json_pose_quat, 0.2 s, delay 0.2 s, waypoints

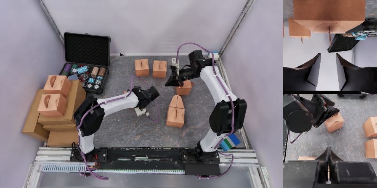R 334 -120 232, 0 89 -45, 100 -2 -3, 0. L 354 73 141, 64 30 -71, -43 90 -1, 35. Camera -139 -8 952, 50 3 -87, 2 -100 -2
{"right": {"position": [0.334, -0.120, 0.232], "rotation": [0.377, -0.613, -0.590, -0.366], "gripper": 0.000}, "left": {"position": [0.354, 0.073, 0.141], "rotation": [0.375, -0.205, 0.900, 0.081], "gripper": 0.035}}

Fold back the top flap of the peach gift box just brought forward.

{"right": {"position": [0.333, -0.120, 0.231], "rotation": [0.377, -0.616, -0.587, -0.367]}, "left": {"position": [0.351, 0.077, 0.145], "rotation": [0.377, -0.493, 0.783, -0.052], "gripper": 0.036}}
